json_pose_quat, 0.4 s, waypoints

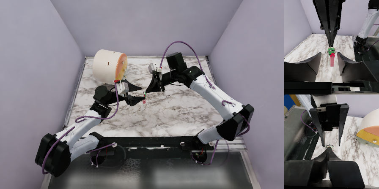R 228 9 294, -21 92 -32, 98 21 -2, 2. L 225 44 272, 23 -97 11, -97 -24 -5, 56. Camera -113 44 852, 49 -1 -87, -1 -100 0
{"right": {"position": [0.228, 0.009, 0.294], "rotation": [0.457, -0.515, -0.630, -0.360], "gripper": 0.002}, "left": {"position": [0.225, 0.044, 0.272], "rotation": [0.446, 0.514, -0.427, 0.596], "gripper": 0.056}}

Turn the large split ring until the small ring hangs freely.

{"right": {"position": [0.227, 0.009, 0.294], "rotation": [0.458, -0.514, -0.630, -0.359], "gripper": 0.000}, "left": {"position": [0.221, 0.044, 0.270], "rotation": [0.579, 0.557, -0.309, 0.508]}}
